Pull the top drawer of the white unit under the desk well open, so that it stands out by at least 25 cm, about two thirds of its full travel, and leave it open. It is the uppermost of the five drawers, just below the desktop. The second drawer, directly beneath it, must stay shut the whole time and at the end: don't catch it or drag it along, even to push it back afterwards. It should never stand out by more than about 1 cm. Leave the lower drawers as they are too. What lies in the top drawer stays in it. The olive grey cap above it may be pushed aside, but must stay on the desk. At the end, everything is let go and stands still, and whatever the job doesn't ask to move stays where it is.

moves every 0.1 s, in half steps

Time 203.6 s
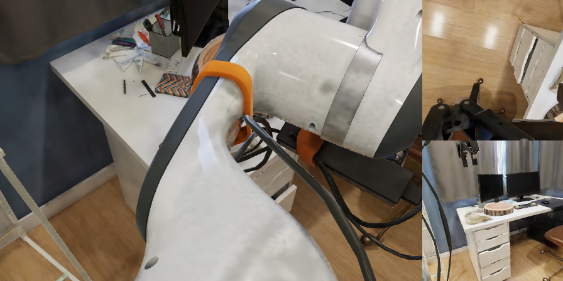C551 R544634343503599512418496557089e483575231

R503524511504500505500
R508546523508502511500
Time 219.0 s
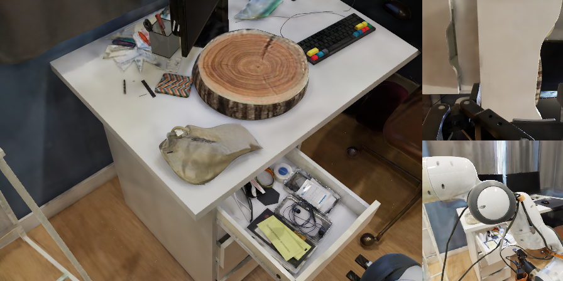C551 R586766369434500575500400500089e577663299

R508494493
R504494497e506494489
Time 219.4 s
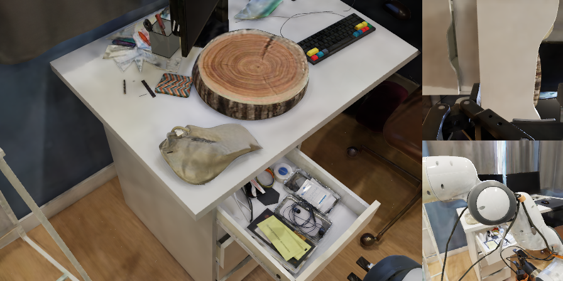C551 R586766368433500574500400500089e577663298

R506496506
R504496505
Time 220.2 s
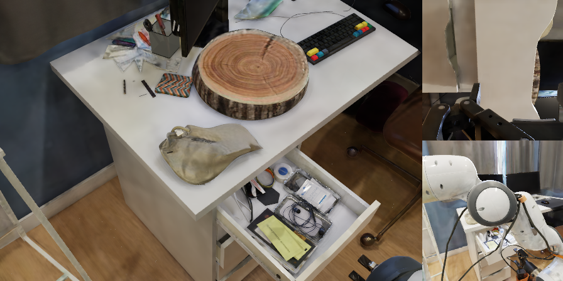C551 R587765369434500575500400500089e578663297

hold
hold
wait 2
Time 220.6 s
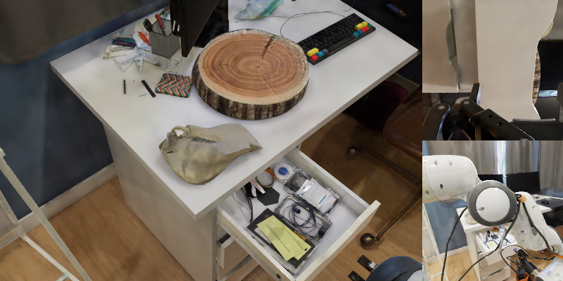C551 R587765368434500575500400500089e578663297

hold
hold
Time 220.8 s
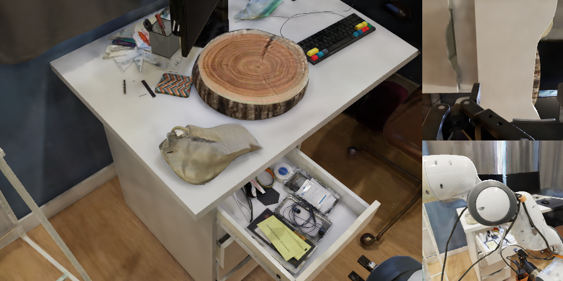C551 R587765368434500575500400500089e578662297

hold
hold
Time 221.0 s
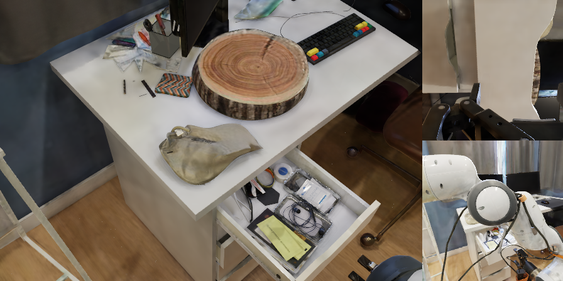C551 R587765368434500575500400500089e578662297

hold
hold
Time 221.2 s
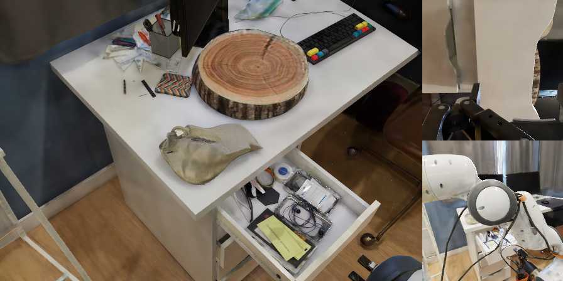C551 R587765368434500575500400500089e578662297

hold
hold
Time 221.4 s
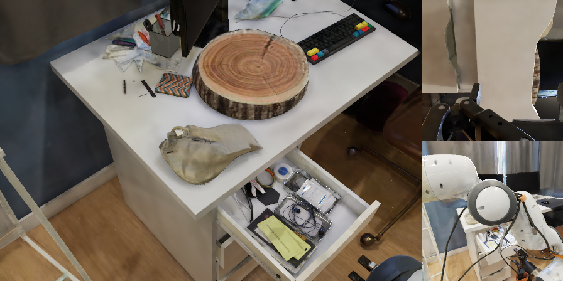C551 R587765368434500575500400500089e578662297

hold
hold
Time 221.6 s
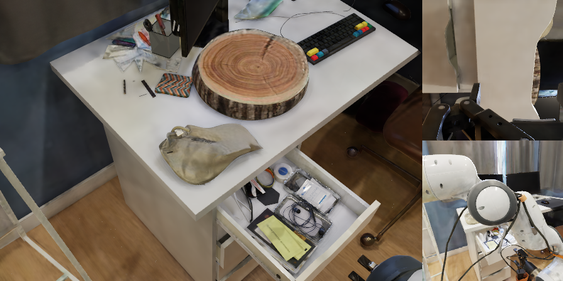C551 R587765368434500575500400500089e578662297

hold
hold
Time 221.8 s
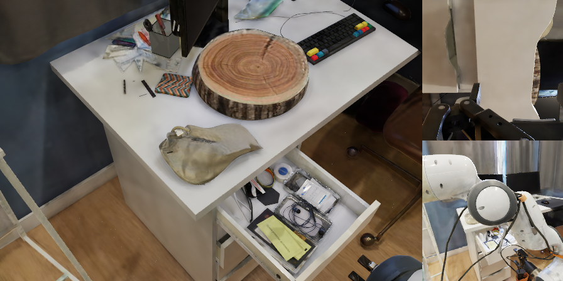C551 R587765368434500575500400500089e578662297

hold
hold
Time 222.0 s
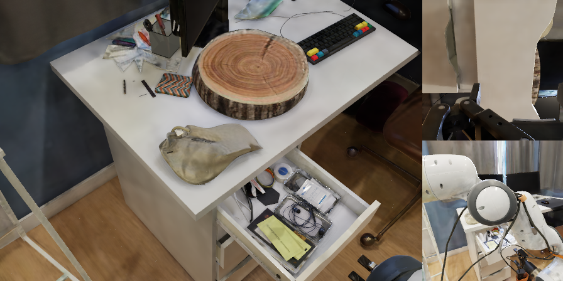C551 R587765368434500575500400500089e578662297

done
